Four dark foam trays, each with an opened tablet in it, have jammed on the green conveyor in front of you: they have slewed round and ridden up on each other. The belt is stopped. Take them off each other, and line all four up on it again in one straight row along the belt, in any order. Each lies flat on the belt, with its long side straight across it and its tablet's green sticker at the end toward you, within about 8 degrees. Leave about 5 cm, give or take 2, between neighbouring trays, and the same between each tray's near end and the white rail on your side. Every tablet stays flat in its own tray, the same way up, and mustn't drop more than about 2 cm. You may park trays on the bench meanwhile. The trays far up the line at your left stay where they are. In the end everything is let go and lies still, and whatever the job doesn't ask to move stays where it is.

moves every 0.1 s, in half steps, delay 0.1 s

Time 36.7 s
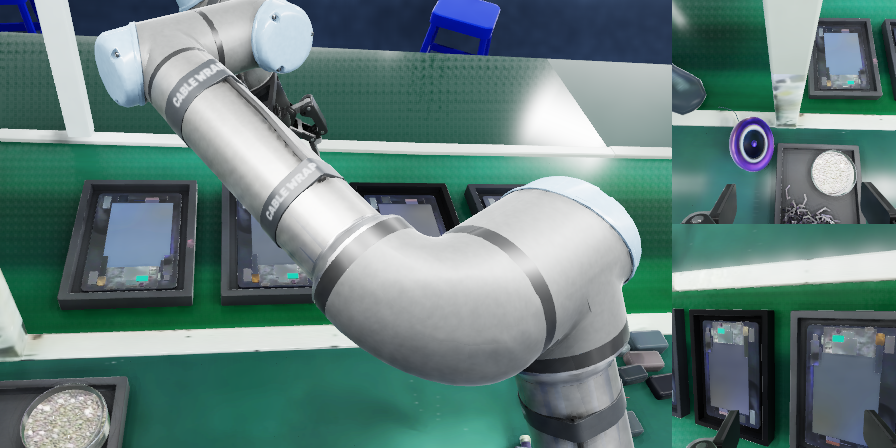C545 R503653429540591505409541488087 L404609333493589546599500515088

hold
hold
hold
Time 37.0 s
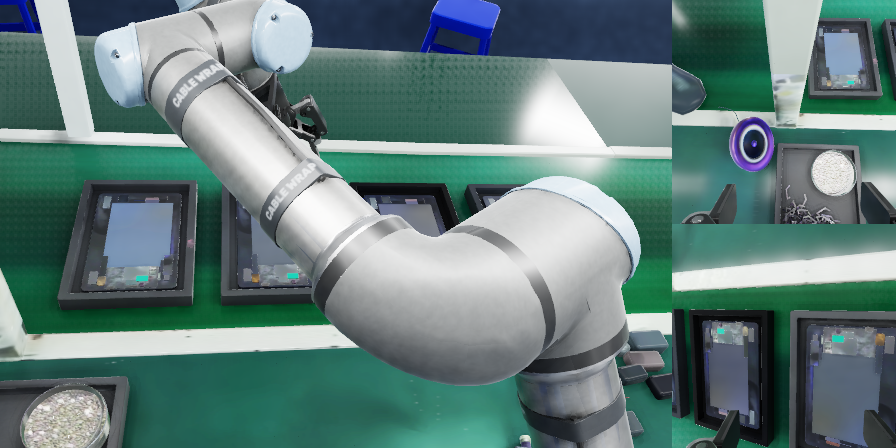C545 R503653429540591505409541488087 L404609333493589546599500515088

done
